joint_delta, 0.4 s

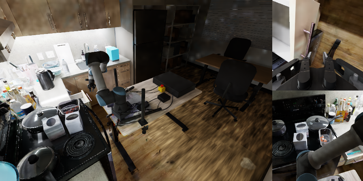R joints -288 -40 84 -110 -76 -32, 2 -632 -74, 35 30 -89, -91 -13 -40, 30. Camera 568 789 885, -58 -58 -56, -71 71 0

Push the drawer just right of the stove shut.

R493506536422533373501
